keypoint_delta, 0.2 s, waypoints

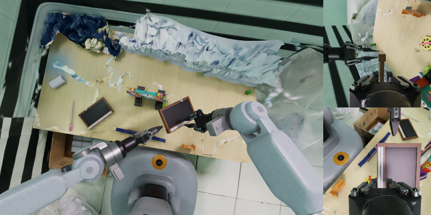R 97 737 -21, -52 85 -8, -38 -14 92, 20. L -16 684 -40, 76 51 40, -53 85 -8, 17. Camera 987, -1 100 6, 100 1 0

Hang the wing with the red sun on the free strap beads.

R500500500493497518507503482 L501502498503496499498504498
